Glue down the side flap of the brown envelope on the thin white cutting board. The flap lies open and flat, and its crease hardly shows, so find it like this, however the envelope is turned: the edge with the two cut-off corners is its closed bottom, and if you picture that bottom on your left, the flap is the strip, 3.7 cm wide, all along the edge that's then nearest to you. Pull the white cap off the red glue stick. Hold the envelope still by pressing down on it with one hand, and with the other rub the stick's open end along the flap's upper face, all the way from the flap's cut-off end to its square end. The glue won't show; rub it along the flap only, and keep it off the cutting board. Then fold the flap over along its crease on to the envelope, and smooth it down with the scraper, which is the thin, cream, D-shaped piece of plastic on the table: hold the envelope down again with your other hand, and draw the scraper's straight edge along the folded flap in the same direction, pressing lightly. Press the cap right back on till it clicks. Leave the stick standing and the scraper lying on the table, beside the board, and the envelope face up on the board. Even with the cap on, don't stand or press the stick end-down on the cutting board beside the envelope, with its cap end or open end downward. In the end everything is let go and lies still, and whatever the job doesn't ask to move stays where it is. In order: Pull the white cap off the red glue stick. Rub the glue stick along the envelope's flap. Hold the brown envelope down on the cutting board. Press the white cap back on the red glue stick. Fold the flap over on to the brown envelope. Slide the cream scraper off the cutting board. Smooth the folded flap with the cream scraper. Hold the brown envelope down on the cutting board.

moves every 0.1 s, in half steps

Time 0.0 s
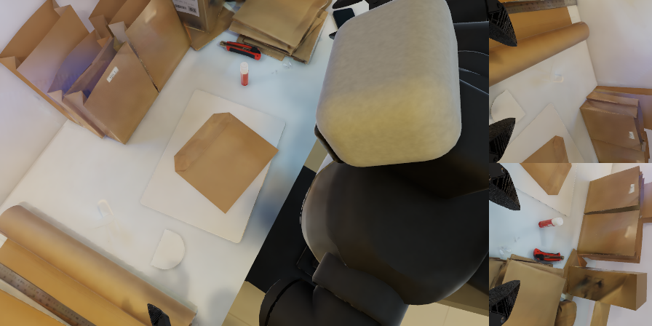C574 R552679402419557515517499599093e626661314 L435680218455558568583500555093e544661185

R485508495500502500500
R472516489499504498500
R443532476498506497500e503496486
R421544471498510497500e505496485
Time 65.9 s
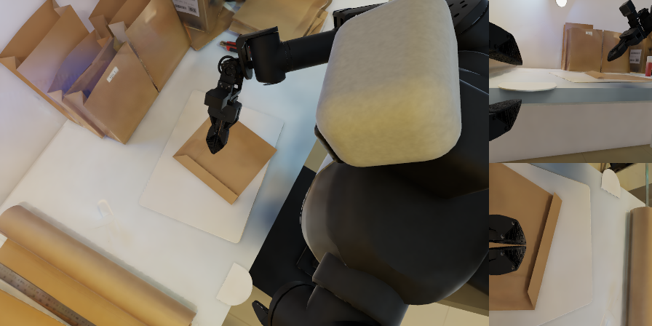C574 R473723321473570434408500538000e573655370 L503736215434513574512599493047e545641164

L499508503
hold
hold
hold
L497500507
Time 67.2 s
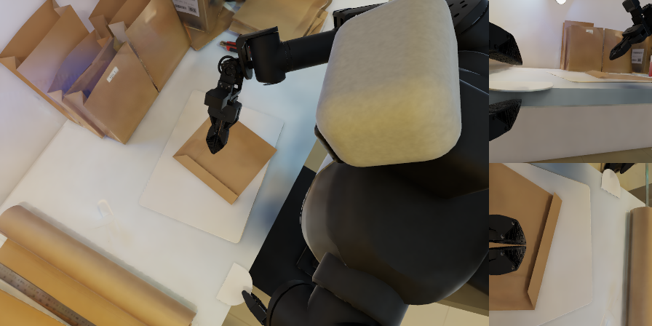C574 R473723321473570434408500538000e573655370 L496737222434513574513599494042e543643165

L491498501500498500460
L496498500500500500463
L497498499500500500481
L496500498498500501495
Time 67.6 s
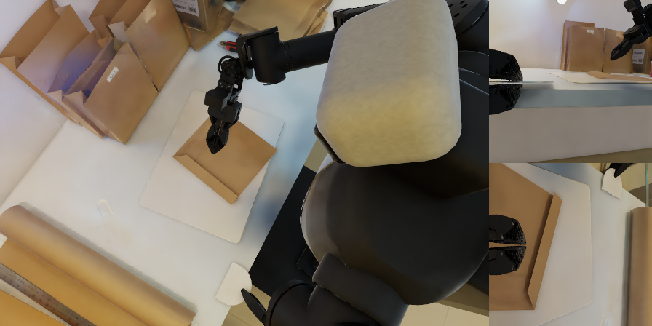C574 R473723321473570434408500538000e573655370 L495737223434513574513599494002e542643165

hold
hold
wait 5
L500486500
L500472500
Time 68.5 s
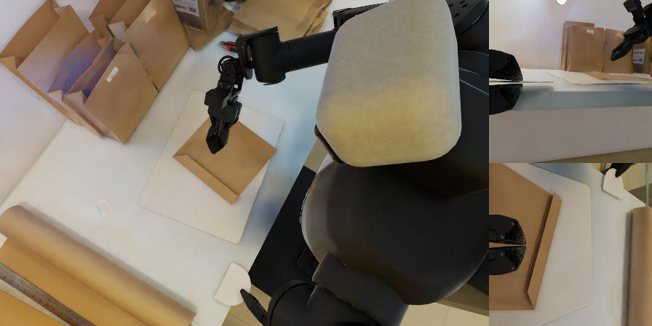C574 R473723321473570434408500538000e573655370 L494735222434513574512599493002e543641164

L498450508501500497498
L492432517500500496498
R502500499 L478434549493502488498
R503500501 L465446576487504480498
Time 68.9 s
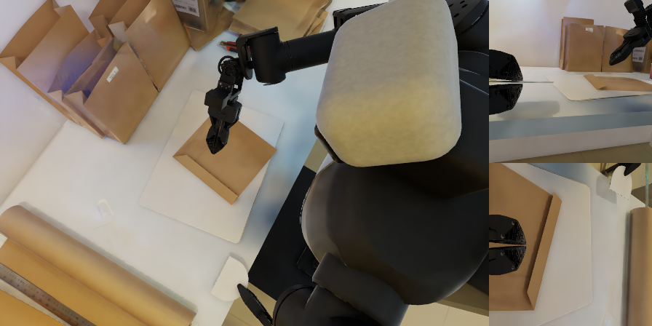C574 R473722321473570434408500538000e574655370 L491725229436522573520597488002e542630157

R515516509 L449454604490506476498
R528528518 L443468617486506473498e480482487
R535550523 L437472623485506472498e480506498
R535560523 L437472623485506472498
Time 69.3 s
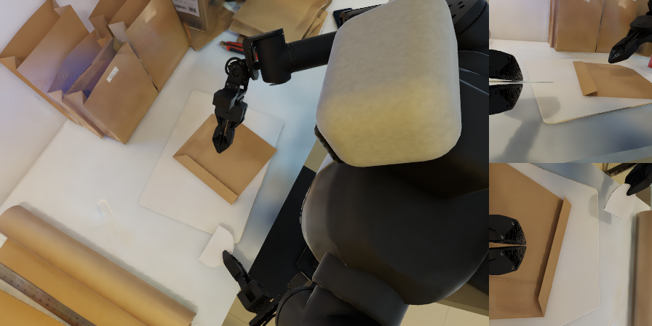C574 R478729324473570434407500538000e577655370 L481722251447547571541587473002e537627155

R526558515 L434470625487506475498
R514550508 L434470625490506476498
R504536502 L437472626489506474498
R503528505 L435472627487506475498
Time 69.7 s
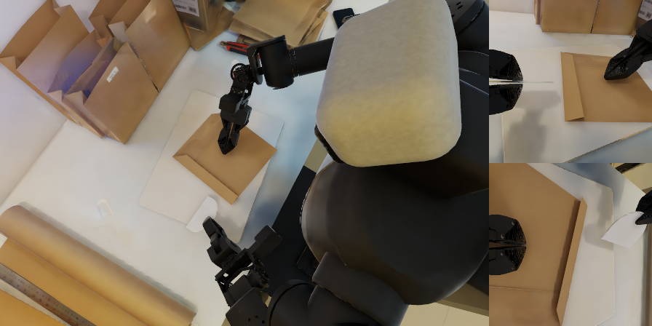C574 R480737325473570434408500538000e577657369 L471721271460564566555574461002e529640159

R503518505 L434470630490506476498
R507518507 L434470633490506476498
R508518509 L432472634489506474498
R508518509 L433472638488506472498
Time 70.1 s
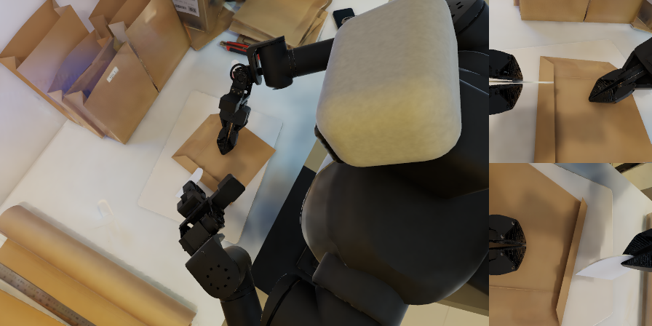C574 R479737325472569433407499537000e576657368 L458717298481580557569552450002e510664186

R510518508 L434478633487506475498
R511518507 L440484627487506475498
R511518507 L455504594491504482498
R511518507 L467518565495502489498
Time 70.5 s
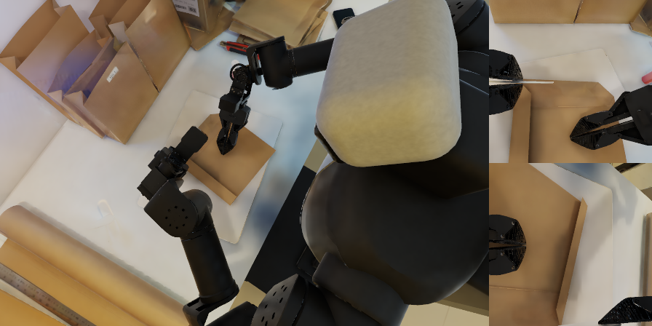C574 R479737325472569433407499538000e576657368 L447717319496586550574536444002e493670212

R511518507 L489530528496502493498
R511518507 L497522514
R511518507 L500512504
R511518507 L503504505
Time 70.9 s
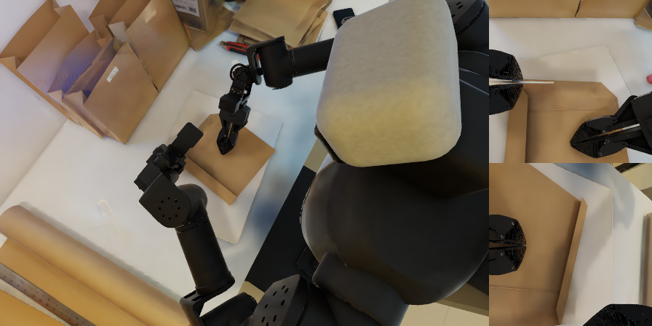C574 R479737325472569433407499538000e576657368 L446721321498587549575534443002e492670216

R511518507 L503500505
R511518507 L502498503
R511518507 L502498503
R511518507 L502498503
R511518507 L502500503
R511518507
R511518507
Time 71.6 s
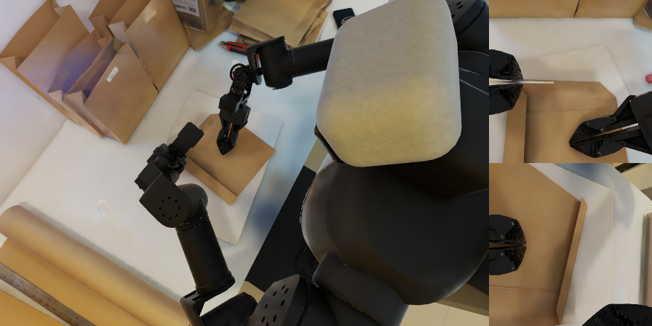C574 R479737325472569433407499538000e576657368 L447721321498587549575534443002e492670216

R511518507
R511518507
R511518507 L499502498
R511518507 L499504498
R511518507 L497506495
R511518507 L497508495
R511518507 L496510493
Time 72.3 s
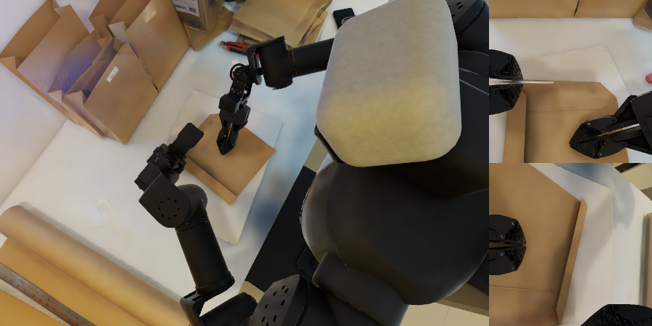C574 R479737325472569433407499538000e576657368 L446721321498587550574534443002e492670216

R511518507 L496508493
R511518507 L496508493
R511518507 L497508495
R511518507 L497510492
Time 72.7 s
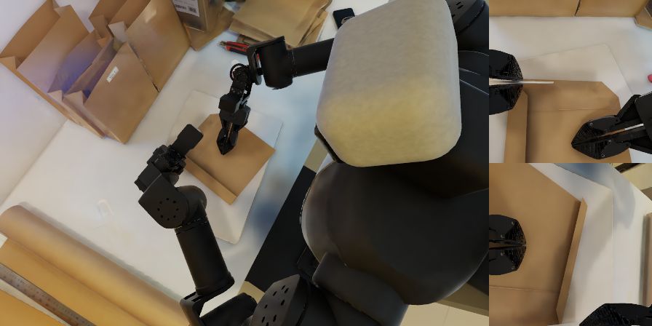C574 R479737325472569433407499538000e576657368 L446723321498587550574534443002e492670216

R511518507 L497508492
R511518507 L497510495
R511518507 L498510497
R511518507 L500510496
